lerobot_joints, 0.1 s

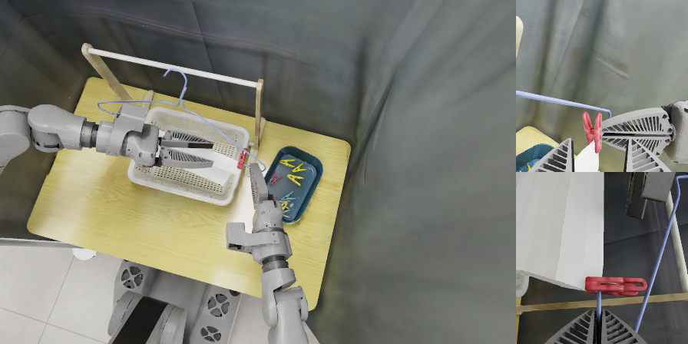R joints -99 -52 29 -137 -23 2 21, 497 -224 367, 84 44 -32, 38 -5 92, 3. L joints 21 38 23 -116 -74 60 -18, 487 -111 423, 20 -93 -32, -84 -33 44, 48. Camera 299 -293 1247, 21 6 -97, 29 -96 0
{"right_j1.pos": -98.6, "right_j2.pos": -51.5, "right_j3.pos": 29.0, "right_j4.pos": -136.9, "right_j5.pos": -22.9, "right_j6.pos": 1.8, "right_j7.pos": 21.3, "right_grip.pos": 3, "left_j1.pos": 21.5, "left_j2.pos": 37.9, "left_j3.pos": 23.4, "left_j4.pos": -116.0, "left_j5.pos": -73.9, "left_j6.pos": 60.0, "left_j7.pos": -17.7, "left_grip.pos": 40}

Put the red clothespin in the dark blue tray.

{"right_j1.pos": -98.6, "right_j2.pos": -51.5, "right_j3.pos": 29.0, "right_j4.pos": -136.9, "right_j5.pos": -22.9, "right_j6.pos": 1.8, "right_j7.pos": 21.3, "right_grip.pos": 0, "left_j1.pos": 19.4, "left_j2.pos": 34.5, "left_j3.pos": 27.5, "left_j4.pos": -112.7, "left_j5.pos": -71.1, "left_j6.pos": 58.4, "left_j7.pos": -17.2, "left_grip.pos": 41}
